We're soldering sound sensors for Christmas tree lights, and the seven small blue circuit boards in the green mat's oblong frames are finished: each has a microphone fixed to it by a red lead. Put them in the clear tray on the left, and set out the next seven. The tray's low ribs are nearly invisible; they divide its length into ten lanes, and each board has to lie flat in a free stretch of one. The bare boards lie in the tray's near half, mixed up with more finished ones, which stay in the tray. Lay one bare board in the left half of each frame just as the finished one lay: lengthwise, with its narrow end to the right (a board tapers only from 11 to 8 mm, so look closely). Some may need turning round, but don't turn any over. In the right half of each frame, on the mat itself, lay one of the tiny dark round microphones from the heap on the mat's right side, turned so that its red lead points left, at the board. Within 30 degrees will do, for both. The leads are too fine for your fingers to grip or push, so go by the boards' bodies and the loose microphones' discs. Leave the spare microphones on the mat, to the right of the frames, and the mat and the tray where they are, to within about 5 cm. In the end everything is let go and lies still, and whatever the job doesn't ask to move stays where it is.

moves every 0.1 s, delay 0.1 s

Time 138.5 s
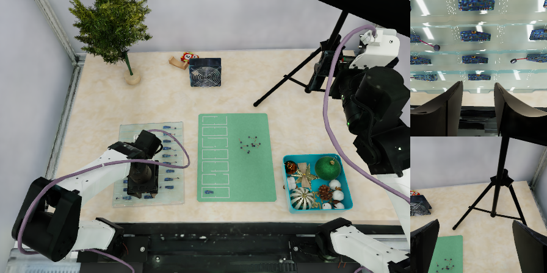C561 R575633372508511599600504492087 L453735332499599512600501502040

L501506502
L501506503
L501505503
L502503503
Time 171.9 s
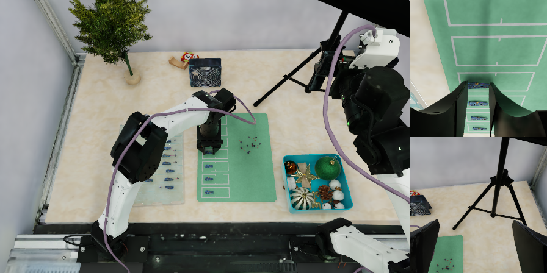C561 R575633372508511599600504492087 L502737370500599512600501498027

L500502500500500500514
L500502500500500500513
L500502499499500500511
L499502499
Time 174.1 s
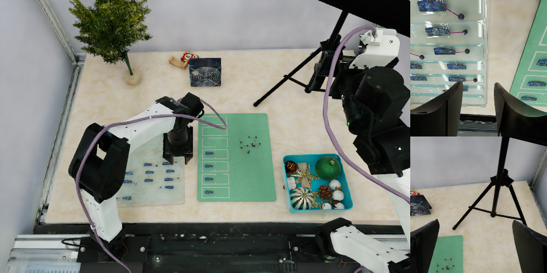C561 R575633372508511599600504492087 L477728357496600509600504502040

L462491486503501496500
L470489491504501496500
L471490493504502496500
L470493491504502496500
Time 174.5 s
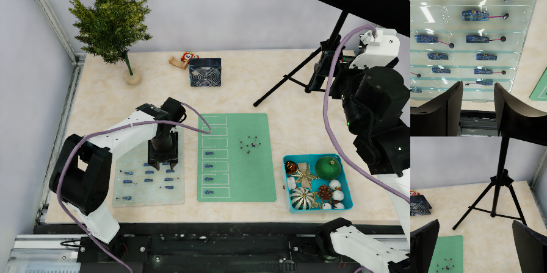C561 R575633372508511599600504492087 L466727352496600509600504504040

L465496487503502496500
L470495489503502497500
L477496494504502496500
L484500497504503497500
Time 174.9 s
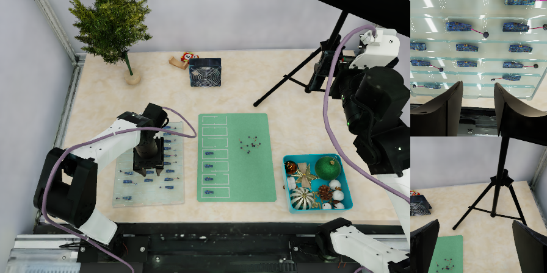C561 R575633372508511599600504492087 L456728347496600509600503505040

L487501498503502497500
L493503500503502497500
L498503504504502497500
L500504505505502496500
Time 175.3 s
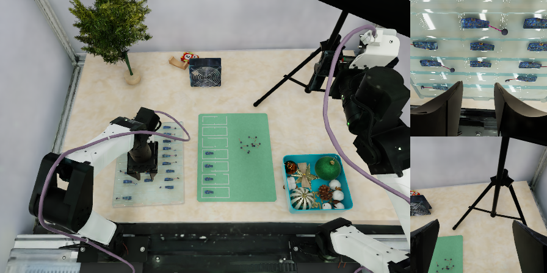C561 R575633372508511599600504492087 L452730345496600508600504504040

L501504505504501496500
L501504505504501497500
L501504506504501497500
L501505505503501497500
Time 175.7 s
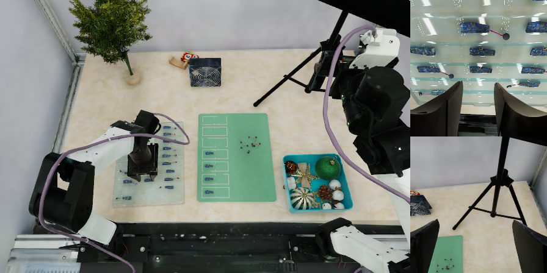C561 R575633372508511599600504492087 L452733345497599510600503503040

L501503505502501497500
L501501504502500497500
L501500504
L500500502
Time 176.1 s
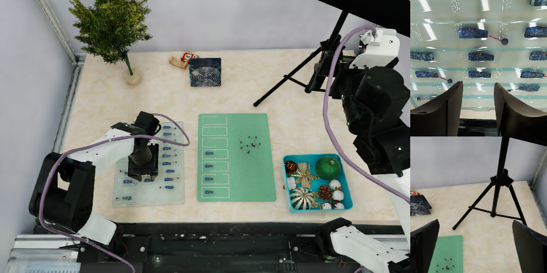C561 R575633372508511599600504492087 L452734346498599512600502503040

hold
hold
hold
L501499501
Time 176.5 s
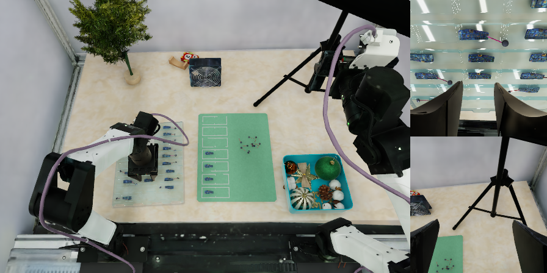C561 R575633372508511599600504492087 L452734346499599512600501504040

L501498501
hold
hold
hold
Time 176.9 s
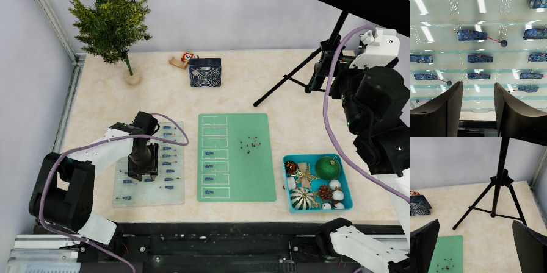C561 R575633372508511599600504492087 L452734346500599512600500503040

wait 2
L500502501
L500505500
L500506500
L500507500
L501508501
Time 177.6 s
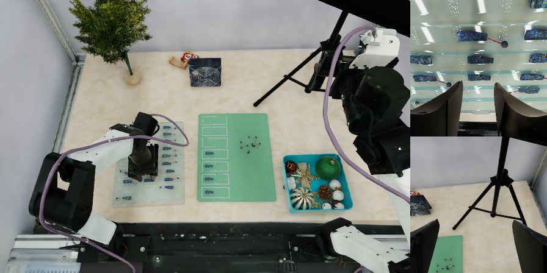C561 R575633372508511599600504492087 L452735346500599512600500503040

L501508501
L500509500
L500508500
L500507500
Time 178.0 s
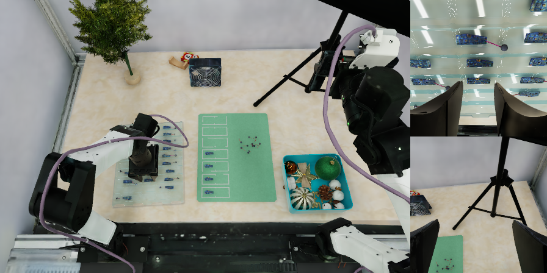C561 R575633372508511599600504492087 L452736346500599513600499503040

L500507499
L500506499
L499506498
L500505498
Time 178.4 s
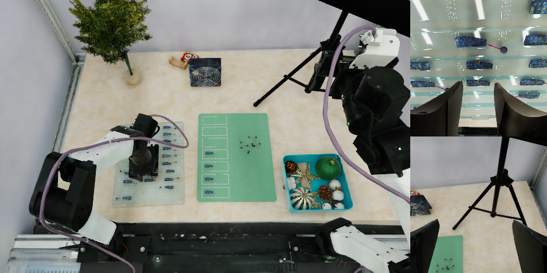C561 R575633372508511599600504492087 L452737347500599514600499503040

L500503499
hold
hold
hold
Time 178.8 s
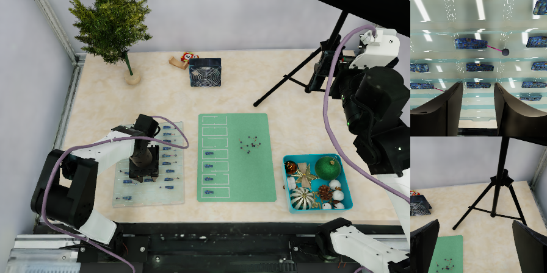C561 R575633372508511599600504492087 L452738346500599512600500503040

L500500499500500501481
L500500499500500501481
L500500499500500500486
L500500499500500500494
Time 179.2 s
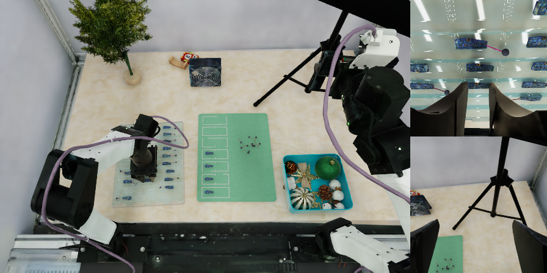C561 R575633372508511599600504492087 L452738346500599512600500503027

L500500500500500500494
L500500500500500500494
L500494501500500500504
L500489502
L501482502
L501475502
L513467511
L525462519
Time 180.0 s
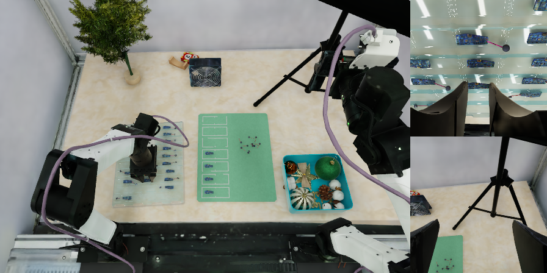C561 R575633372508511599600504492087 L452736346499599511600500503027

L535466525502501499500
L539478524
L536490520497500502500
L524495512497499503500
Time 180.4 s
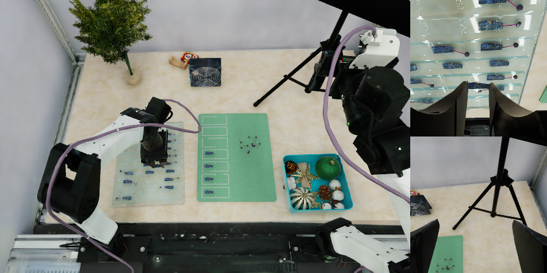C561 R575633372508511599600504492087 L463727355502599514600498500027

L525493515498498502500
L526492518
L533491524500499502500
L526493519
